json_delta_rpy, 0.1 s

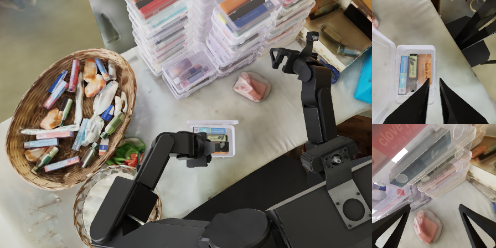R 444 -230 134, 78 -1 -63, -33 -86 -40, 99. L 258 130 73, -18 -43 -88, -91 40 -1, 19. Camera 97 282 1243, 23 -11 -97, -42 -91 0

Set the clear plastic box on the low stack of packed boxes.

{"left": {"position": {"x": -1.2, "y": -1.4, "z": -2.0}, "grip": 0.20}}
